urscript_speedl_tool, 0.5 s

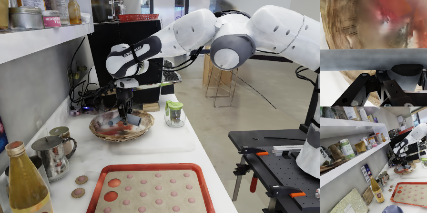R -151 445 903, 6 99 -14, 20 13 97, 44. Camera 514, 0 38 93, 100 0 0

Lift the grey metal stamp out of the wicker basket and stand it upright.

speedl(in_tool([-0.063, -0.047, -0.096, 0.10, 0.59, -0.28]), a=5)
rq_move(246)
